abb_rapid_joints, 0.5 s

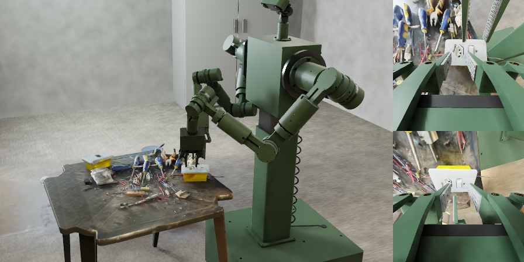R joints 120 -127 60 91 3 -110 -29, 367 -2 94, 15 48 -87, -95 31 0, 38. L joints -123 -105 124 -86 -40 105 54, 416 38 87, -16 -52 -84, -95 30 -1, 32. Camera 992 1674 860, -32 -88 -34, -94 34 0
T_ROB_R: MoveAbsJ [120.1,-126.9,60.4,91.0,3.2,-109.7,-28.7], vmax, fine, tool0;
T_ROB_R: g_MoveTo 37.9;
T_ROB_L: MoveAbsJ [-123.3,-105.1,124.1,-86.4,-39.7,104.6,54.1], vmax, fine, tool0;
T_ROB_L: g_MoveTo 32.1;

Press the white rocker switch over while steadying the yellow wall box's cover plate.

T_ROB_R: MoveAbsJ [121.3,-122.5,56.3,89.7,9.0,-106.4,-23.8], vmax, fine, tool0;
T_ROB_R: g_MoveTo 11.7;
T_ROB_L: MoveAbsJ [-122.6,-105.4,124.8,-85.3,-39.0,103.3,54.7], vmax, fine, tool0;
T_ROB_L: g_MoveTo 9.3;
